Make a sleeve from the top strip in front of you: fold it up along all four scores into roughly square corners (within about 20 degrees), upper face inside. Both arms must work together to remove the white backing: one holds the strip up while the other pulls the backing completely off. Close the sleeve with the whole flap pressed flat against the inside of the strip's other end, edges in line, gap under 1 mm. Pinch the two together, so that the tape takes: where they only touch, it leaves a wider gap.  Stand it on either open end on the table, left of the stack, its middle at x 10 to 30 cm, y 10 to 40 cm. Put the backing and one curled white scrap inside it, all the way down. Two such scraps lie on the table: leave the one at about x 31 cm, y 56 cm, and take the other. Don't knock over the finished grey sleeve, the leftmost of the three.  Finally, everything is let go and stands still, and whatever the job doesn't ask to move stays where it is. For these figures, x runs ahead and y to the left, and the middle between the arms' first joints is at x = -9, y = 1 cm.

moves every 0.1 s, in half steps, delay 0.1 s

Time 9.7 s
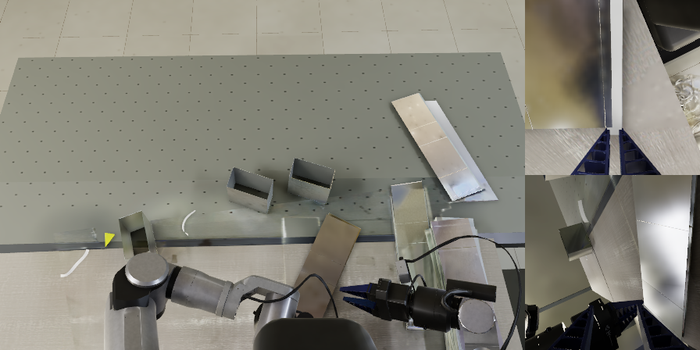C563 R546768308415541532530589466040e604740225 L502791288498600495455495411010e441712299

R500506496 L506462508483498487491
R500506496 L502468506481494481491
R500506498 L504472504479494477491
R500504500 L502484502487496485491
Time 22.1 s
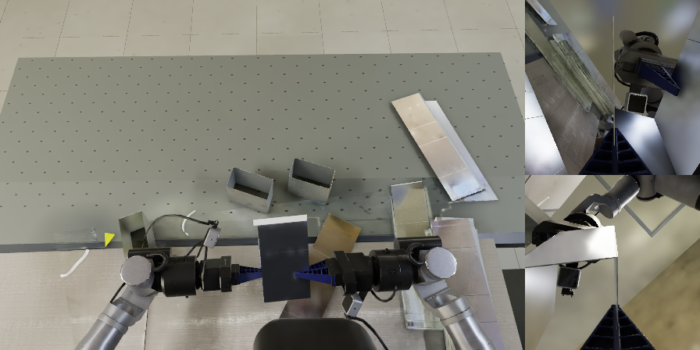C563 R515730310401500490507429430001e610735254 L504746315599500510505417445004e408736251

L500498500500500500512
hold
hold
hold
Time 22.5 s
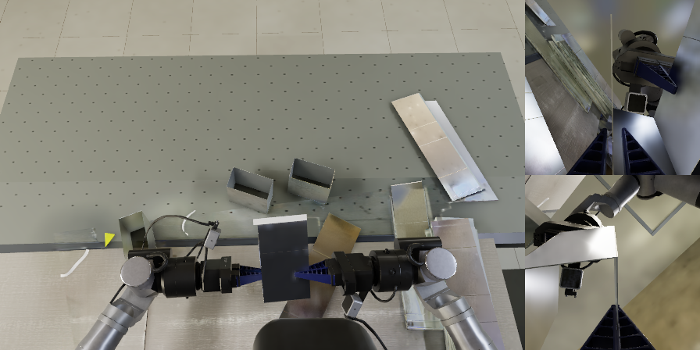C563 R515730309401500490507429430001e610735253 L504746315599500510505417445016e407735251

hold
L472500499
L448500495
L442488503500498502505
L454474508500498500505
L472478507
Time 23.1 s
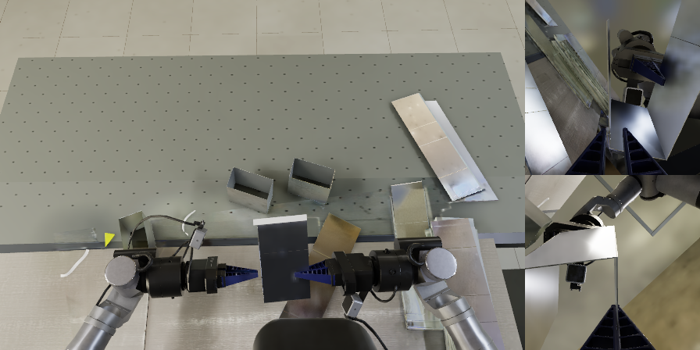C563 R515730309401500490507429430001e610735253 L494743315599500510506417444020e404733249

L484480505500500500510
L490476508498500500510
L492474510500500500506
L494478508
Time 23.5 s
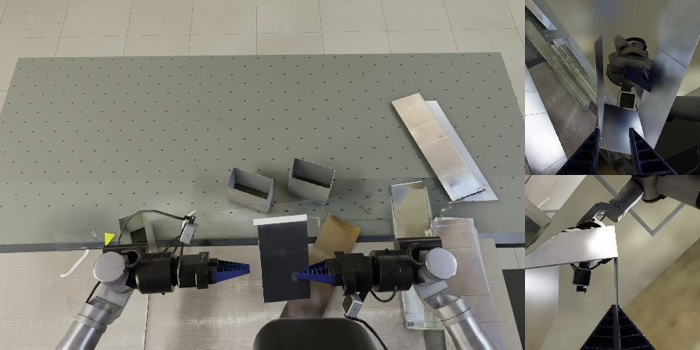C563 R515730309401500490507429430001e610735253 L492739317599500510506417445029e402730250

L496482506
L496484504
L496484504
L496484504
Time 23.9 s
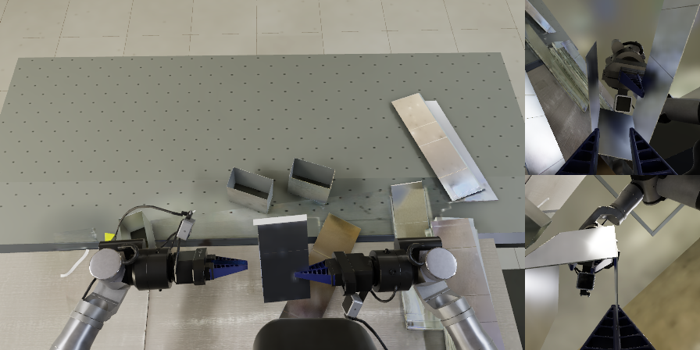C563 R515730309401500490507429430001e610735253 L491736317599500510506417445029e401729250

L498486504
L498490504
L498494502
L500496502
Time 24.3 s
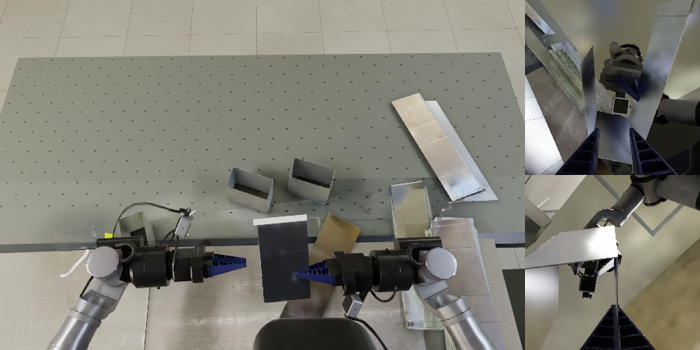C563 R515730309401500490507429430001e610735253 L490734318599500510506417444029e400728251

hold
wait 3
R500510496 L501472512508500500500
R500520492 L503446526514498501500
R498526492 L504430534518498501500
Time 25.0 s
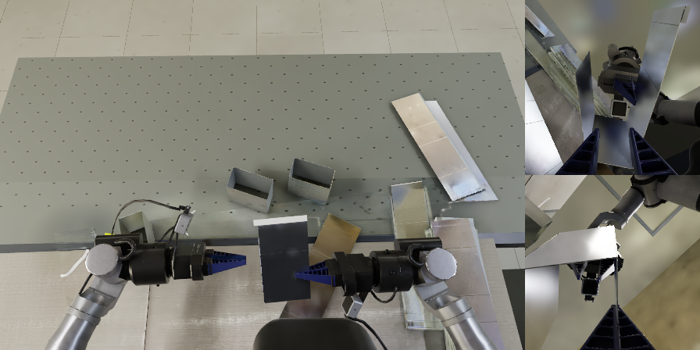C563 R515732309400500490507430429001e610735253 L490729321599500511506420441029e400727253

R498516494 L503456520512500501500
R498518494 L505456520512500501500
R500524490 L507446526514498501500
R500526490 L507442528516498501500
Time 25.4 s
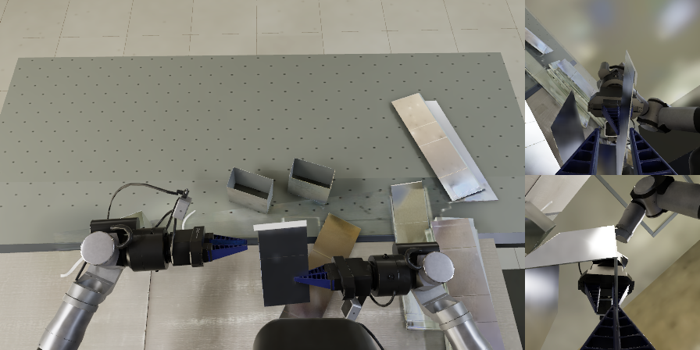C563 R515736308400500490507430429001e609736251 L491718326599499511507426434029e400724258

R498514496 L527470517508500500493
R498504498 L548490510502500500493
L536500500500502500473
L512500497500502500477
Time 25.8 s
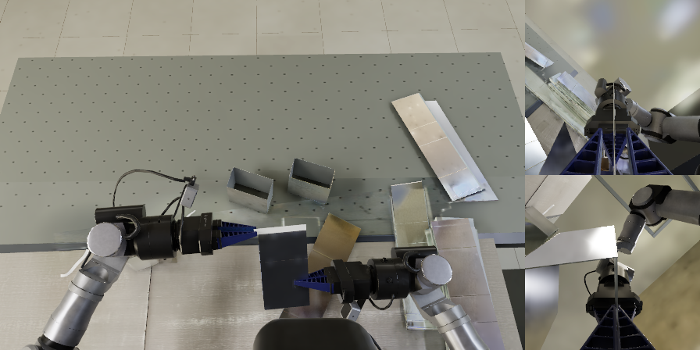C563 R515737307400500490507429429001e609737250 L497714328599499511507428431011e402723262

L500502500500500500490e506508498
Le506508498
hold
hold
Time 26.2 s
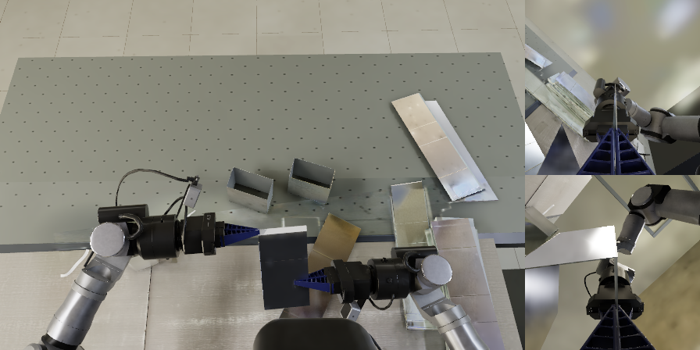C563 R515737307400500490507429429001e608737251 L498714328599499511507428431004e402724263

R500502502516498503499 L502496494484500499497
R500504506532498504499 L502492490468500496497
R500504508538500504499 L503490486464502496497
R500504506538500504499 L503492486464502496497
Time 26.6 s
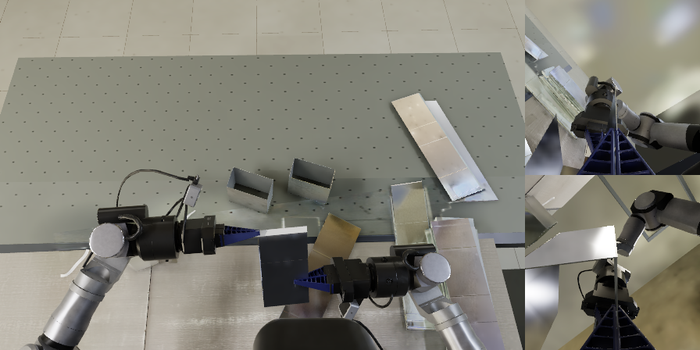C563 R515738308401500490509444417001e606738252 L498713327599499511505416445003e401722262

R500504506538500504499 L505494484464502496497
R500504508538500504499 L505494484464500496498
R500504506538500504499 L505496484464500496498
R500504506538500504499 L503496482464502496498
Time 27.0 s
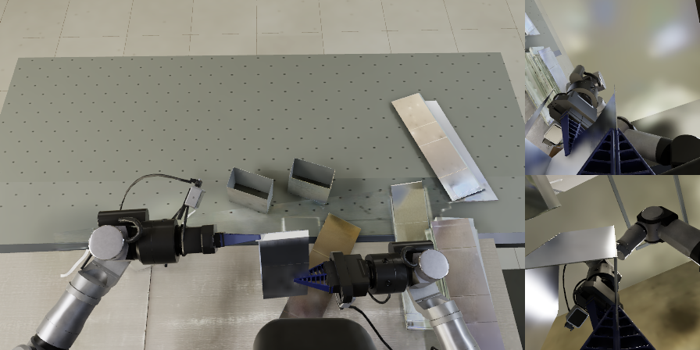C563 R515739309400499490510470405001e603741253 L498711324599499511503405470003e398719261

R500504506538500504499 L503500482464502496498
R500504506538500504499 L505502482464500496498e495500488
R500506506538500504499 L505504482462500496498e497502488
R498504508538500504499 L503502482464502494498
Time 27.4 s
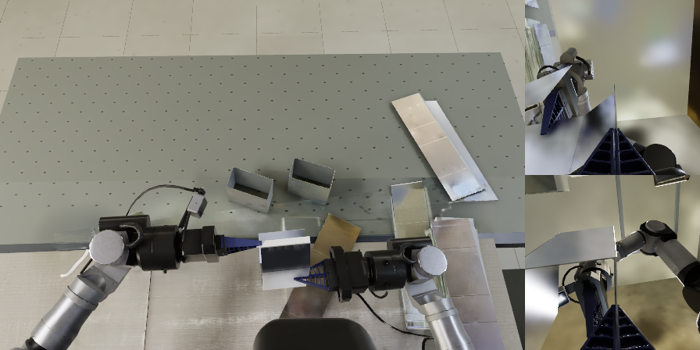C563 R515739310400499490510498401001e599742255 L499712320599500511500400497003e396717259

R498504508538498504499 L503504484464502494498
R500506506540498504499 L505508484462500496498
R500506506538500504499 L505510482462500496498
R500506506538500504499 L505512482464502496498
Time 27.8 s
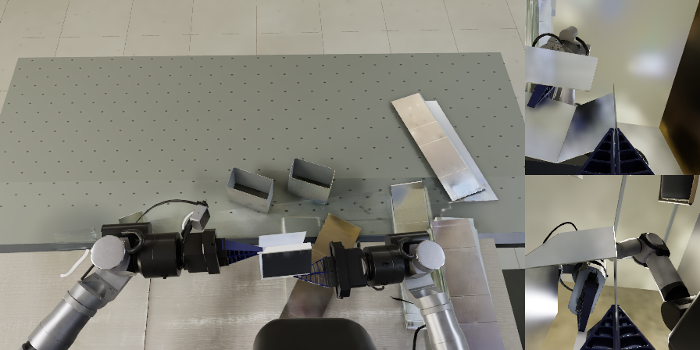C563 R515740312401499490510527404001e596743258 L499714317599499511497403525003e395716257

R500506506538500504499 L503514486464502496498
R500504506538500504499 L503514486464500496498
R500504504536500504499 L503514486466500496498
R500504506530500501499 L502512490470500497498
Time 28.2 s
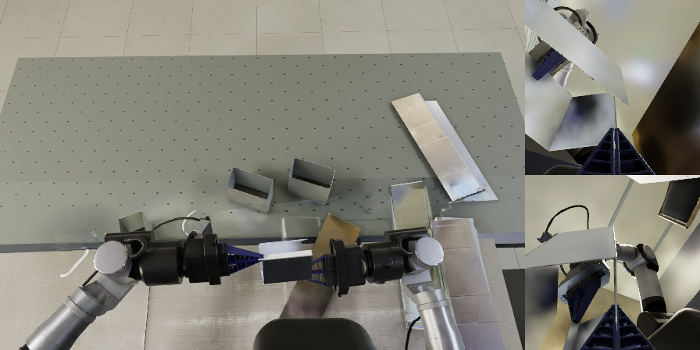C563 R515741313401498490508553415001e594743260 L500717315599500510495413549003e394715255

R500504504524500501499 L502510492476500499498
R498504504522500501499 L502510492480500499498
R498506504522500501499 L502510492480500497498
R500506504522498501499 L502510494478500497498
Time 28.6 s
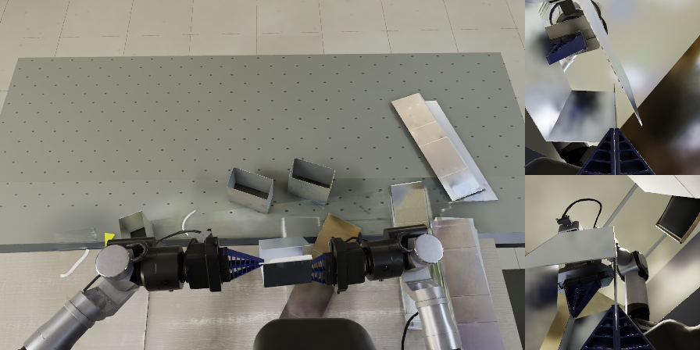C563 R515741314401499490507567426001e593743261 L500719313599500511493422562003e393714254

R500504502516498501499 L502508496484502497498
R498502500506500500499e510494502 L502502496494502500498
Re510494500
L502496498e502508498
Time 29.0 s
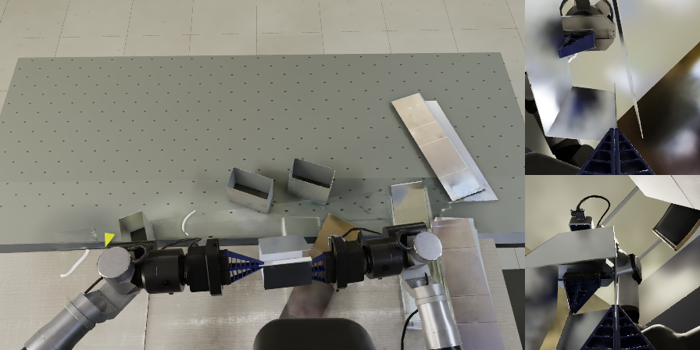C563 R515742314401499489507571430001e593743262 L500721313599500510493427568003e393714254

L502496498e504510498
L502496498
L502496498
hold
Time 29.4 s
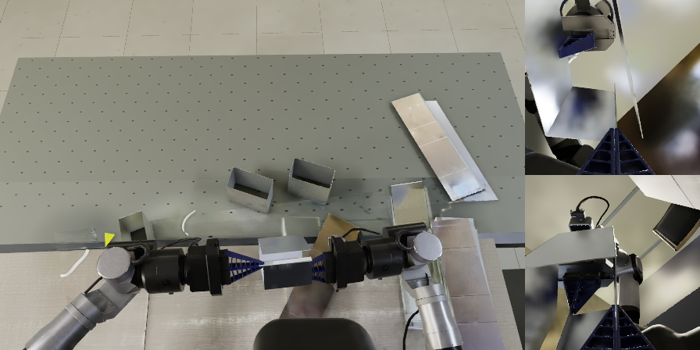C563 R515742314401499489507571430001e593743262 L500720313599501510493427568003e393715254

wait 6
L502500500
L502502502
L502500502500500498514
L502500500500500500512
L500500500500500500508
hold
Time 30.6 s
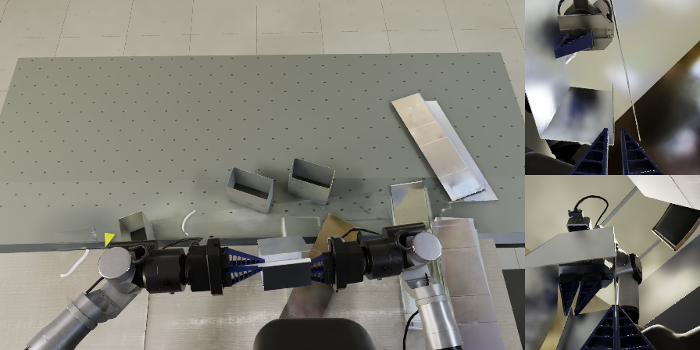C563 R514742314401499489507571430001e593743262 L500720313599500510493427568014e394716254

hold
hold
L490494500
L480488499
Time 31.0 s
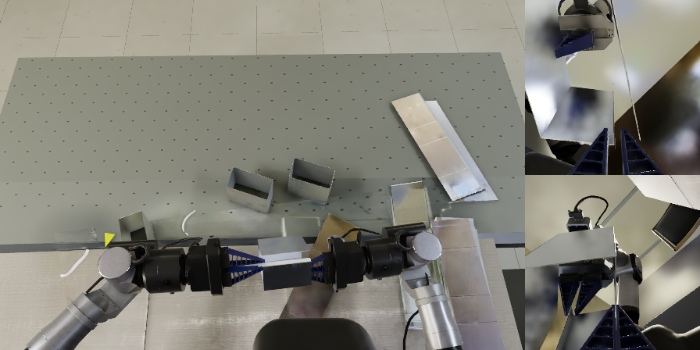C563 R514742314401499489507571430001e593743262 L500720313599500510493427568014e393715254

L484490499500500500486
L494496500500500500486
hold
hold
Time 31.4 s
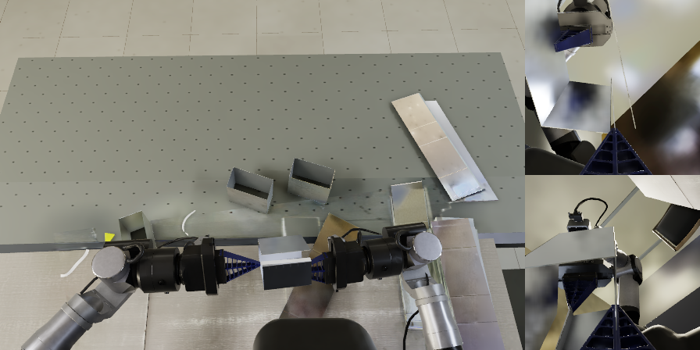C563 R514742314401499489507571430001e593743262 L498719313600500510493427568000e393714253

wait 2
L500496502500502504500
L500492506498506508500
L500490508500504506500
L500492508
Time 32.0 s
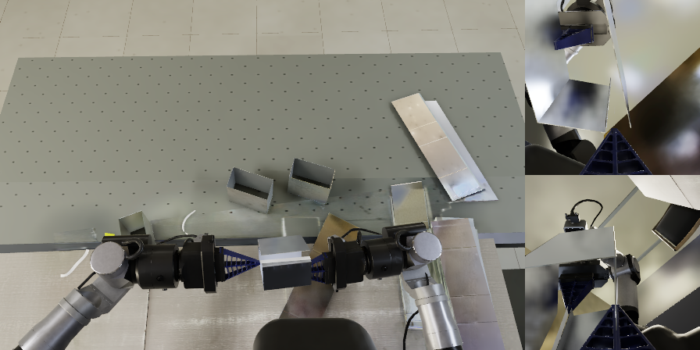C563 R514742314401499489507571430001e593743262 L498717313600503508497428569000e392712255

L494496502
L488498499502498498500
L484498499
L486500499500498496500
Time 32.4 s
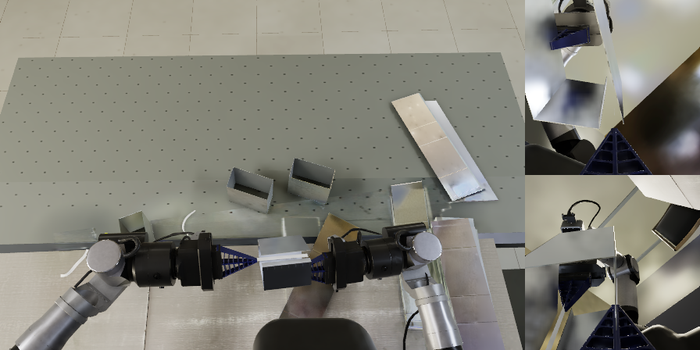C563 R514742314401499489507571430001e593743262 L496717314600502509496427568000e392712254

L486498501e503516484
L486500499500498496500
L490498500
L496500500
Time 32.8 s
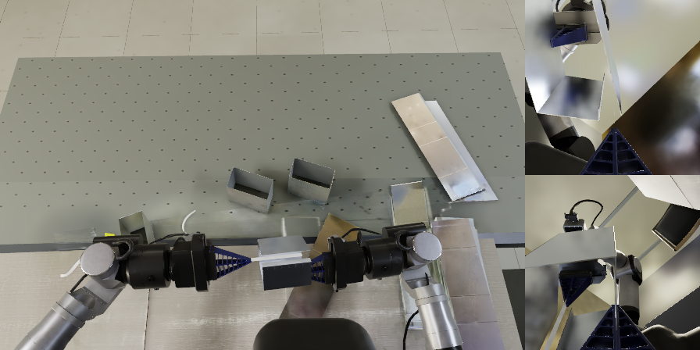C563 R514742314401499489507571430001e593743262 L493717314600500510493427568000e392713251

hold
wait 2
L470500497
L440500493
L426504496
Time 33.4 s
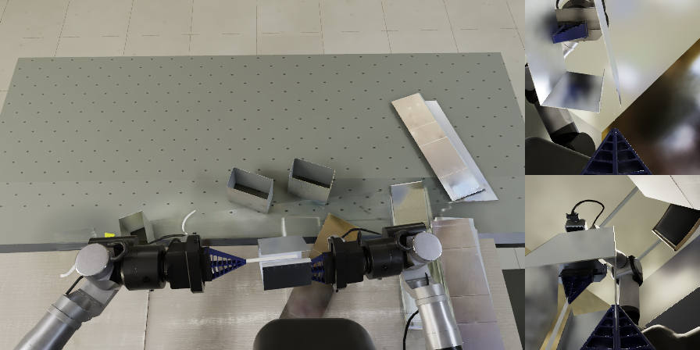C563 R514742314401499489507571430001e593743262 L487716313600500509493427568000e391713249

L456502498
L454502498e499506478
L438500493e499508476
L430502497
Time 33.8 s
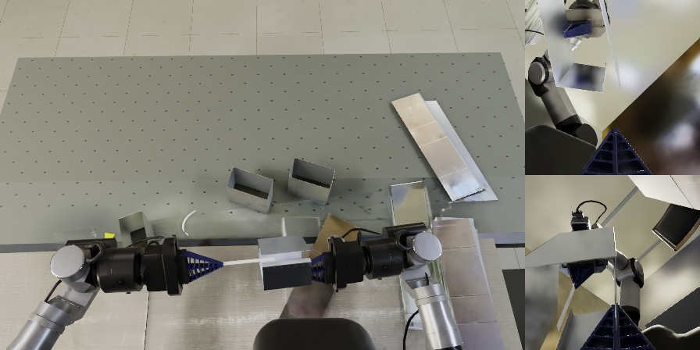C563 R514742314401499489507571430001e594743262 L476716311600500509494427568000e390711245

R488510497501502484499 L442506495510502506500
R476522495500506468499e532486492 L452508496517506511500
R470524491500506464499e538480492 L464510498523510515500
R471526487498504464499 L474510499527512517500e503500524
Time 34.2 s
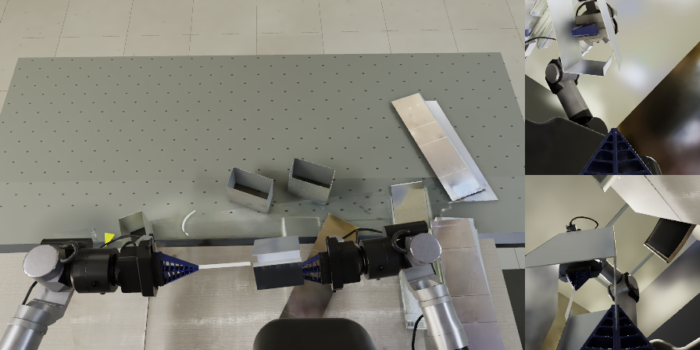C563 R511745314402516493516568429001e598740262 L466718310600506505501420560000e389710245

R471524489498504462499 L478508499527514517500e505500524
R468522490500504462499 L480508499527514515500
R469520488500504464499 L480508499527512515500
R471522489500506464499 L480510497527512517500
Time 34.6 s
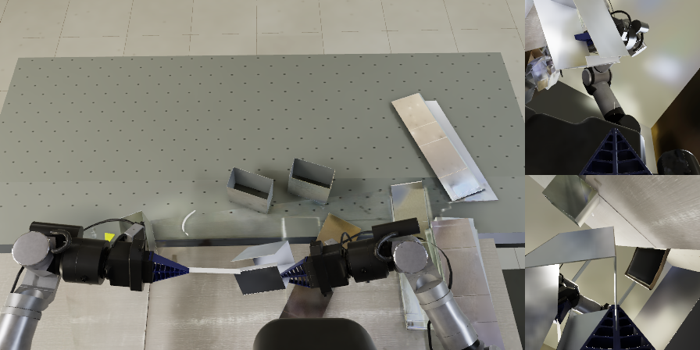C563 R505751313410542496531559426001e602736265 L461720309598517498517411542000e389708249

R470522491500506462499 L478510497527514517500
R469520488500504462499 L478508499527514517500
R468520490500502464499 L480510499527512517500
R471522489500502464499 L480510497527512517500
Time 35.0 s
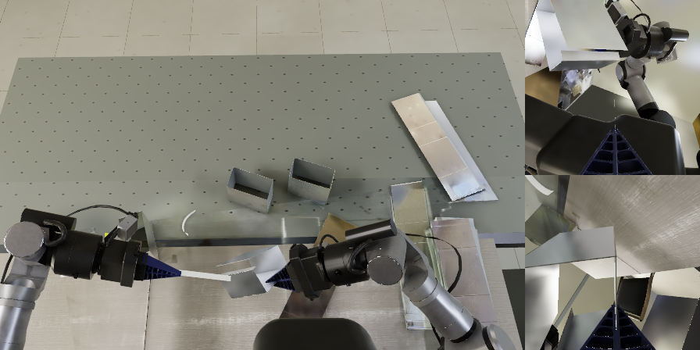C563 R499756311425566500542548423001e601730274 L457723308595531493531408522000e389705252

R470522491500504464499 L478510497527514517500
R469522488500504464499 L478508497529514515500
R468522490500504462499 L480508499527514515500e492464500
R470522491498504462499 L480510497527514517500e490458496
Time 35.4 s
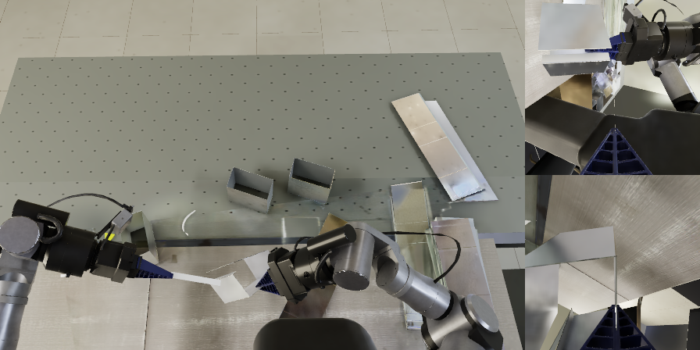C563 R494761310445583501549534420001e591725286 L452725307590543491543410499000e388701253

R470522493498504464499 L480512495527512519500
R472524495498504462499 L480512495527512517500
R472522495500504462499 L478512495525514517500
R472522495500506462499 L478512495525514517500
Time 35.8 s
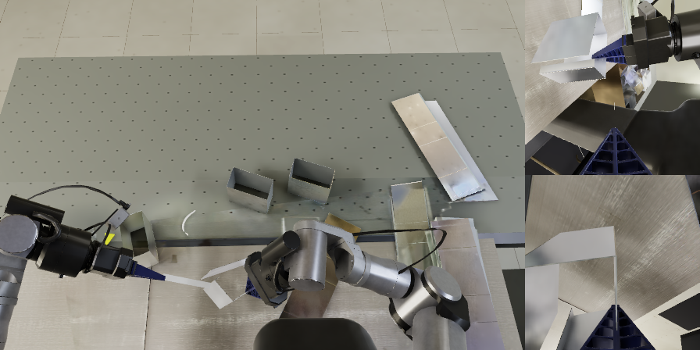C563 R488766308469595501553518417001e573719296 L448727307583556493553418477000e387695251

R472524495498506462499 L478512495527514517500e493464482
R474524495498506462499e403438525 L478512497527514517500e493462478
R480528499499506470499e423440518 L478512495525512517500
R486532503501504476499 L480512495527512517500
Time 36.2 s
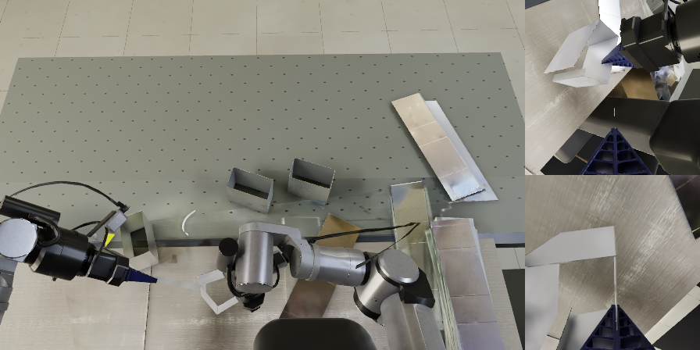C563 R483771307494600500552503415001e555711301 L443729306575566497559432457000e385690247

R494542500501502486499 L480512495527514517500
R496544500 L480512495527514517500
R500532502e500484506 L478512495527514517500
R500514498e502470510 L480512495527514515500
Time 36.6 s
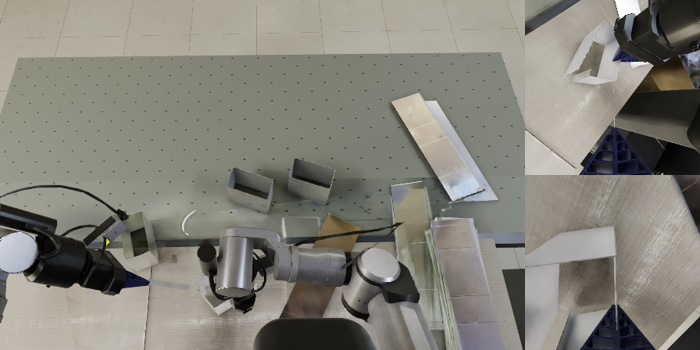C563 R481779306499600499552500414001e549709301 L438732305566575505561450439000e385690242

R506502508502502498519 L480510495527514515500
R502502502500502498519 L480510495527512517500e500512468
R500500502500500500514 L480510495527512517500e500512466
Re500482506 L480512495525514517500
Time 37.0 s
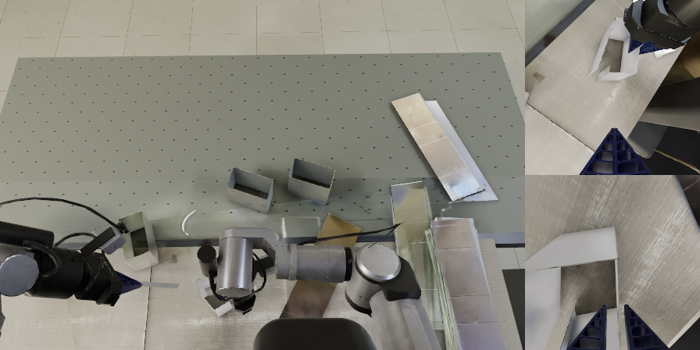C563 R482779307500600500551500414019e550705302 L434734305557581515560471425000e385693236

R500472500e502464510 L488506497516508509500
R504440504
R500430502
R526454507500500506500
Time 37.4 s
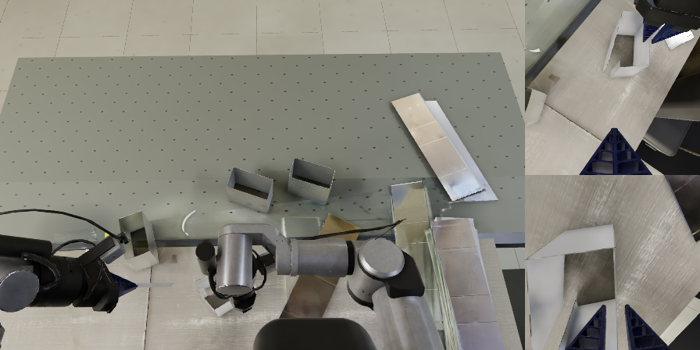C563 R482770307500600500551500414019e553700304 L432735305555582518558479421000e385695233

R555472513500500510500 Le498486498
R556486511500500508500e578484510 Le498486498
R552488505500498510500e576486504 L516504501
R562492509500498510500 L534508504
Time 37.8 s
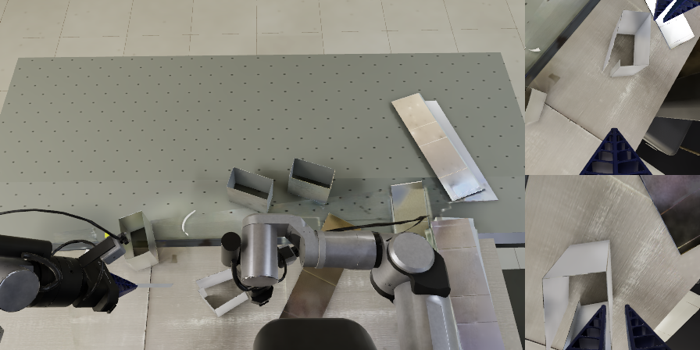C563 R493765309494600500552504414019e566697305 L433735305555582518558479422000e385694233

R566494511500500510500 L538510504
R564492509499498512500 L538510502
R566492509497498512500 L538510502
R564492509498500510500 L538508502
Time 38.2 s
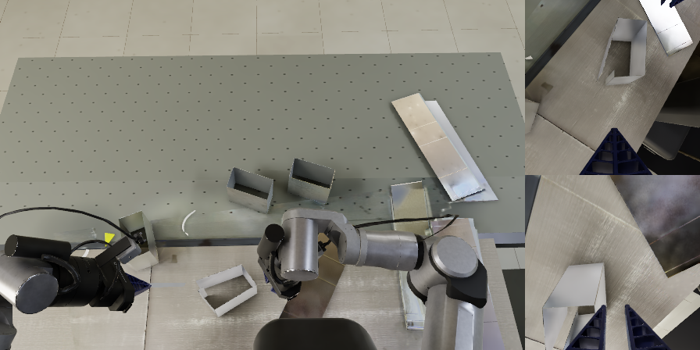C563 R507764313486599500552507415019e583697302 L441737305555582518558479422000e385693234

R564492509499500512500 L538508504
R566492509499500512500 L538510504
R564494509498500510500 L536510502
R562492511499500512500 L538510502
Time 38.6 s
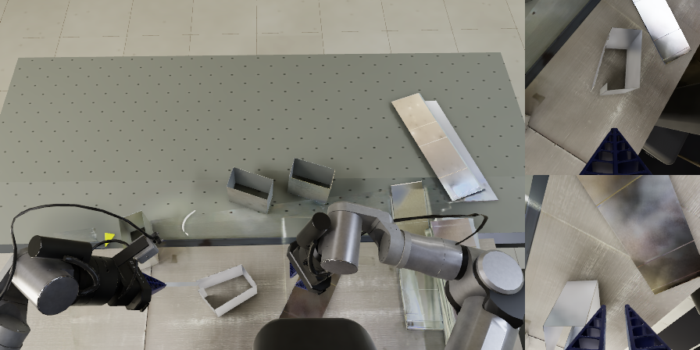C563 R521762315479598500552511415019e599696295 L448739306555582518558479421000e384690237

R564492511499500512500e566504451 L538510502
R560492509498500510500e556504455 L534508502
R536494504498502508500 L522506501
R528494507500502506500 L518506501
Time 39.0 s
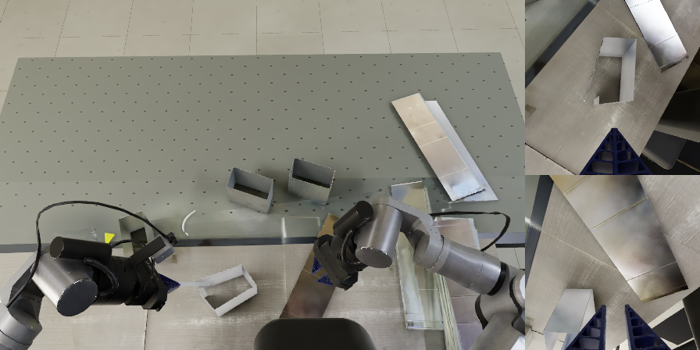C563 R532761317473596500551514415019e610696288 L455740307555582518558479421000e385687240

R528496505500500506500 L518506501
R530496507500502506500 L518504499
R522496505498502506500 L514504501
R516496503 L512504501
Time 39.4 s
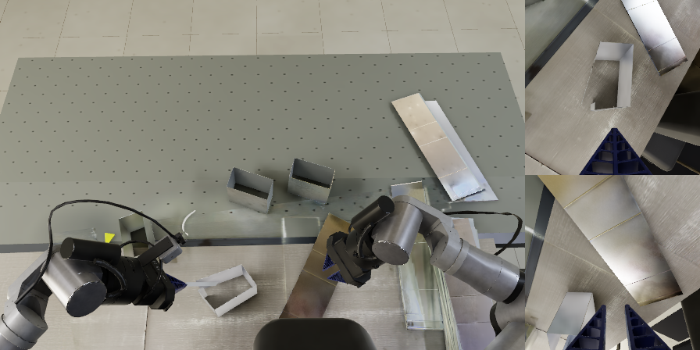C563 R538760318470595499551516416019e614695283 L458741307555582518558479421000e385685242

R514496503500500504500 L510502500e502502508
R512498503 L508502500e502502508
R512498505 L508502500
R510496502500502504500 L508502500
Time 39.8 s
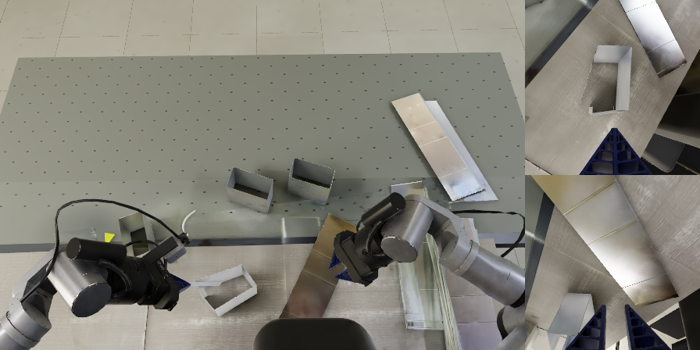C563 R541760319469595499552516416019e616694281 L460742307555582518558479421000e385685243

R510496502 L508502500
R506498500 L504502500
hold
hold
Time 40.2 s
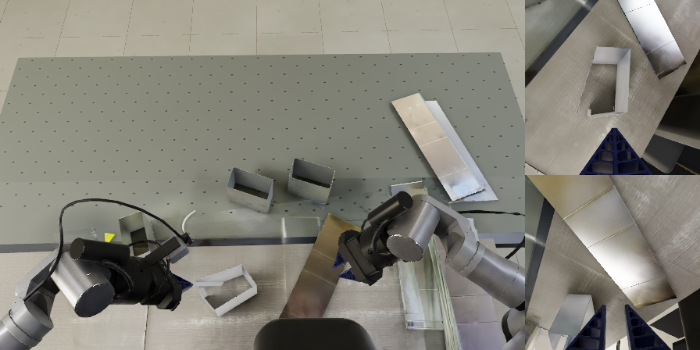C563 R542760319468595500551517416019e617694280 L460742307555582518558479421000e385684244

hold
hold
hold
hold
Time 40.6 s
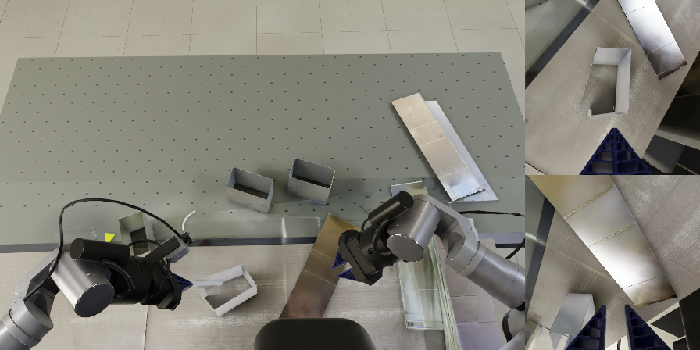C563 R542760319467595500551517415019e618694280 L460742307555582518558479421000e385684244

hold
hold
L514528503
L526554507
L530566503
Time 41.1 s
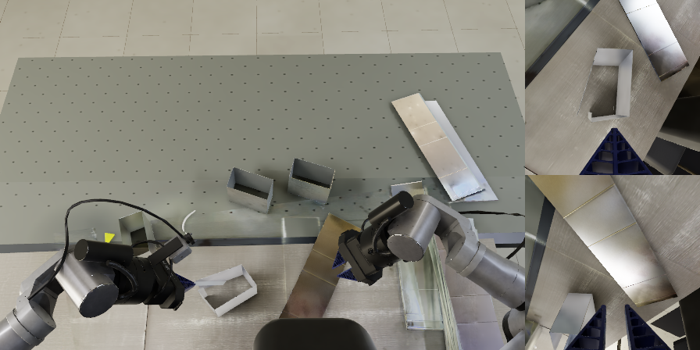C563 R542760319467595500551517415019e618694280 L463747308554582519558479421000e385685245

L520542503
L522542503498500498500
L526554509
L532566508
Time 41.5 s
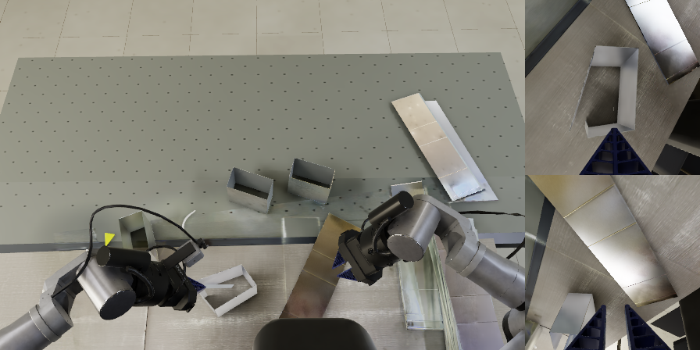C563 R542760319467595500551517415019e618694280 L467758309555582518558478422000e386692250

L522542505
L520540505498500498500
L524550509
L518538503
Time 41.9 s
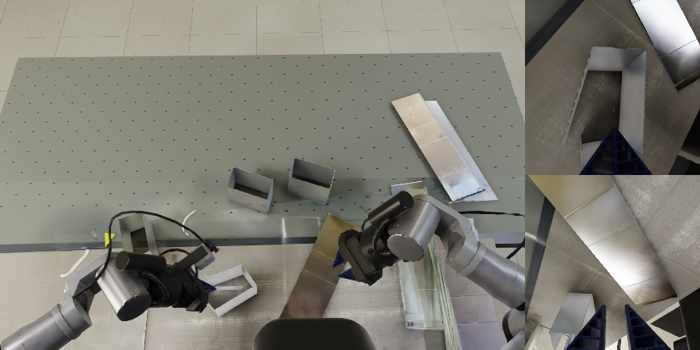C563 R542760319467595500551517415019e618694280 L472768310555581518558478422000e388702253

L514526503
L512528509
L510520504500500498514
L502506502500500500512
